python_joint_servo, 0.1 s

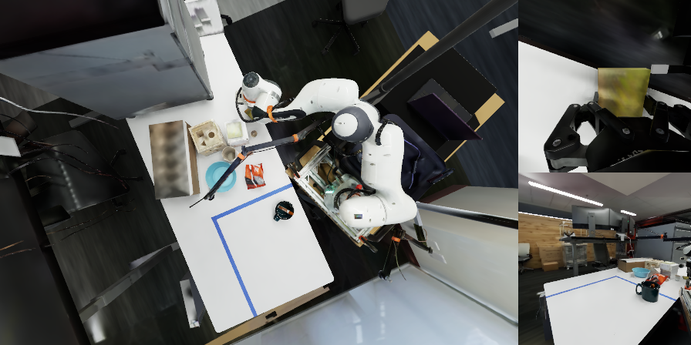R joints 52 -70 -135 -82 -55 128 -65, 694 -38 4, 0 1 -100, -100 2 0, 76. Camera 377 223 1081, 3 -2 -100, -70 -71 0
arm.servo_j([0.914, -1.215, -2.363, -1.439, -0.966, 2.236, -1.135])
arm.gripper.move(0.076)

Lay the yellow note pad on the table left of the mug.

arm.servo_j([0.884, -1.153, -2.332, -1.489, -0.947, 2.203, -1.131])
arm.gripper.move(0.036)
